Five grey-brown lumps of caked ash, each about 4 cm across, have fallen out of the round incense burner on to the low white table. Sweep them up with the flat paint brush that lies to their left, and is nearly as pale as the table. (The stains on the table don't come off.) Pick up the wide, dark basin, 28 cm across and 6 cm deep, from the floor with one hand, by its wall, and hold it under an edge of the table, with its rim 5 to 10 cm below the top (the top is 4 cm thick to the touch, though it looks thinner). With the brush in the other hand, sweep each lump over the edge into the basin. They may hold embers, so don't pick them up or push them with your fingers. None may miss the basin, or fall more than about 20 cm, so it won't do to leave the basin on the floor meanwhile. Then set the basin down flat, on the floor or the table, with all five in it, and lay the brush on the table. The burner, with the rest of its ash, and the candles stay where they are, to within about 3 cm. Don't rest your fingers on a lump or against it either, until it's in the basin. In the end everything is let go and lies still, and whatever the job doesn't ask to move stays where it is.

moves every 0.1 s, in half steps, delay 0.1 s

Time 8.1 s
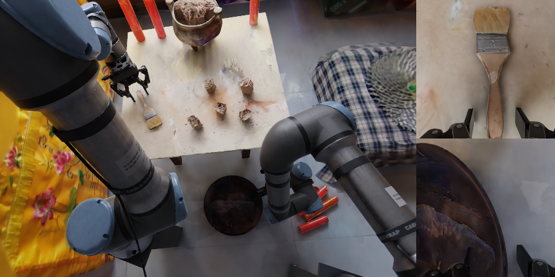C566 R527805298447583483580556524054 L419687373516595472412500452053

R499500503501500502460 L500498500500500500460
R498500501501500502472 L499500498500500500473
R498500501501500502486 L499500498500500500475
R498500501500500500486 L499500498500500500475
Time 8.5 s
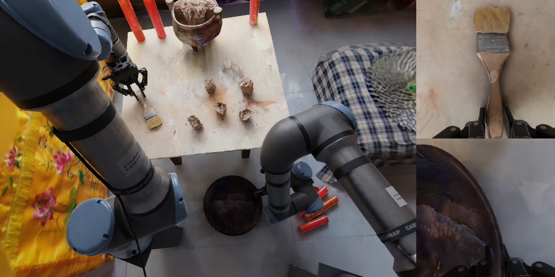C566 R527805298447583484579556524011 L419687373515595472412500452025

R499502498500500500493 L499500498500500500475
R501502497500500500495
R501502497500500500495
R501502497500500500495
hold
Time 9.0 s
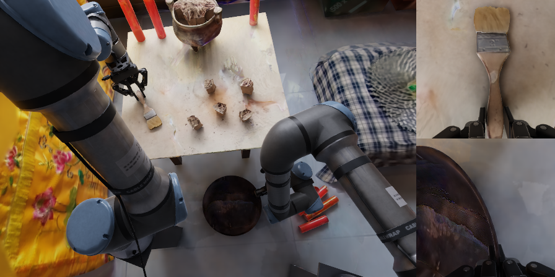C566 R527805299446583484579556524005 L419687373515595472412500452025

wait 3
R500488500 L500484500500496500490
R500476500 L500468500500492500490
R497448499 L503430496502478504490
R495422503 L507396492503464505490
R487386500500510500495 L517388479504446509490
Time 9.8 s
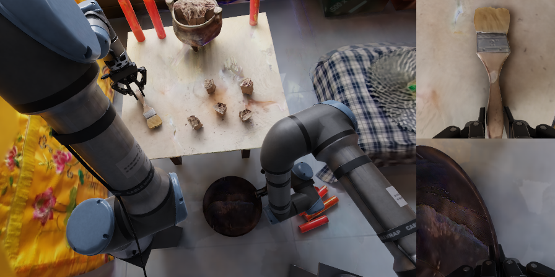C566 R527803297446583483579556524006 L419683372516595472414499449025

R480358496500520500495 L523390465505432511490
R468330488500534500495 L532412454506422513490
R457310485500546500495 L534432446506416513490
R450296479501552502495 L538452440507414514490
